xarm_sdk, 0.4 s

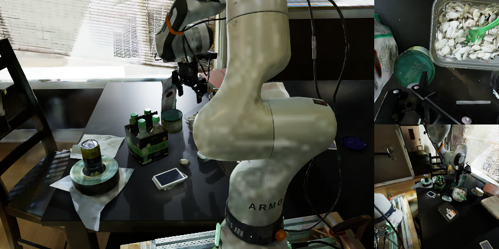R 653 11 154, 4 -6 -100, -78 -62 0, 88. Camera -491 229 772, 83 -15 -53, -18 -98 -1
arm.set_servo_cartesian([653.4, 10.8, 154.2, 179.8, -4.4, -51.5])
arm.set_gripper_position(850)

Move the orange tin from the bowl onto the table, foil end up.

arm.set_servo_cartesian([671.8, -39.2, 176.8, 179.7, -0.5, -91.9])
